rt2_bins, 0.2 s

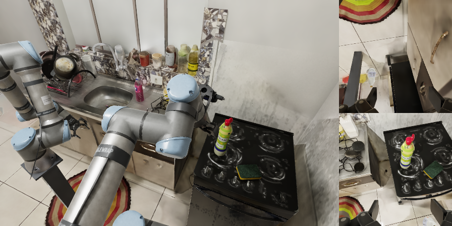R 369 -416 1098, 49 1 -87, 1 -100 -1, 87. L 317 428 589, 18 -69 -71, 98 12 12, 88. Camera -116 -616 1628, 62 43 -66, 57 -82 0

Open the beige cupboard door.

0 128 128 128 128 128 128 1 134 125 121 130 121 131 118
